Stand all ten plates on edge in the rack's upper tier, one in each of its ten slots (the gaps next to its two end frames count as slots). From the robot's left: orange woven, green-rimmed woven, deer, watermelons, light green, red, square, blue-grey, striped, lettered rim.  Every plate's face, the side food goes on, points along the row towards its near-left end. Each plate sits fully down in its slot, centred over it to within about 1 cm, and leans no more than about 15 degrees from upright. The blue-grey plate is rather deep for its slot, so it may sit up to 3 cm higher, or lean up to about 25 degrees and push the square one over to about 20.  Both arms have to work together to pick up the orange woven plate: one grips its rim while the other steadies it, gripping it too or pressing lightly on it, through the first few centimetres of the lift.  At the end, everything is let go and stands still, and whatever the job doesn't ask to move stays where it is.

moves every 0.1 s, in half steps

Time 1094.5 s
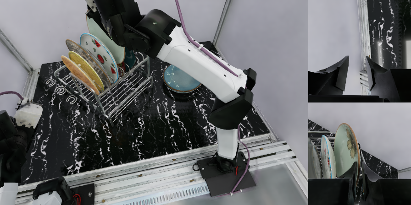C555 R466570376457519588578458547007 L381630307444554562574567508036

R479502512503498507494
R480506510503498507494
R482506509503498505494
R482510507
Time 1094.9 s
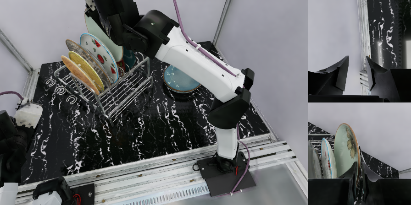C555 R465569377457517589579459546007 L381630307444554562574567508036

R483514505
R485516505
R485516505
R485516505
R485516505
R485516505
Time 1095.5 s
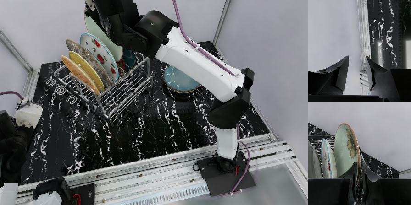C555 R465569377457517589579459546007 L381630307444554562574567508036

R485516505
R487516503
R487516503
R489514504
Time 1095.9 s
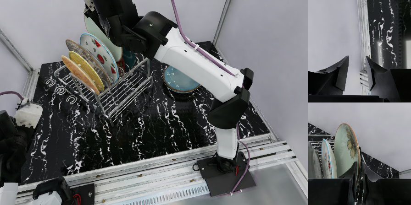C555 R464569378457517589579459546007 L381630307444554562574567508036

R489512502
R489512502
R489512502
R489512502
R489510502
R489512502
R491510502
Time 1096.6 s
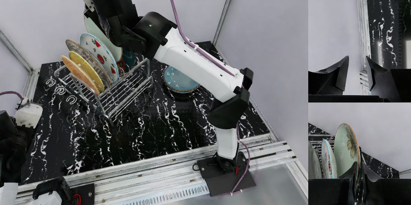C555 R464570378457517589579459546007 L381630307444554562574567508036

R491510502
R491508502
R492508500
R492508500
R492508500
R491508502
R491508502
R492514500
R490520498
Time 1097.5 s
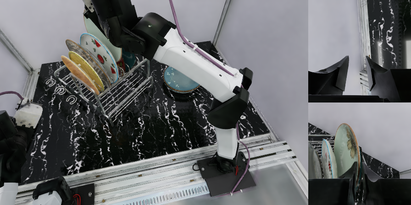C555 R463571378457517589579459546007 L381630307444554562574567508036

R490522498
R495516495502496500494
R500502492503496505494
R502492490505496507494
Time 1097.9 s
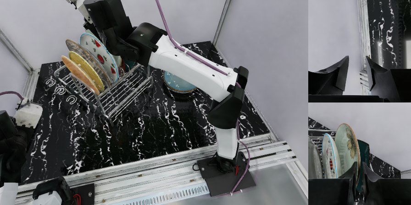C555 R460579379457521588576457548007 L381630307444554562574567508036

R509478486506496509494
R514466482508498510494
R518464481508498510494
R519464479509498508494
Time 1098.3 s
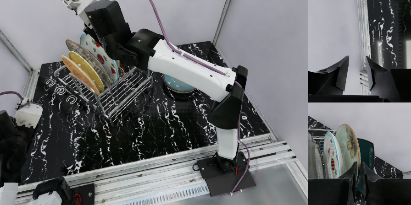C555 R459582379456519588577457548007 L381630307444554562574567508036

R519468479509500506494
R517470479509498504494
R513474476510500502494
R513474474510500500494
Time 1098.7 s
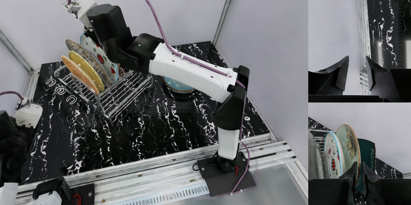C555 R459583379455517588576456548007 L381630307444554562574567508036

R513474474510500500494
R512476472510500500494
R512478470510500500494
R510478469508502500494
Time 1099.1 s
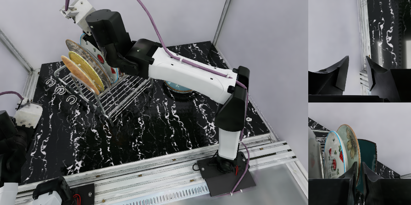C555 R458583377455514588575453546007 L381630307444554562574567508036

R508480469509502498494
R508482469509502498494
R506484469509500498494
R504486468509500498494
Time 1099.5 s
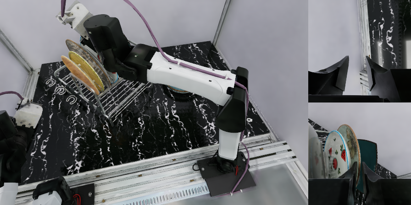C555 R457583375456511589574449544007 L381630307444554562574567508036

R504488468507500497494
R504490468507500497494
R504494468
R504498468505498497494
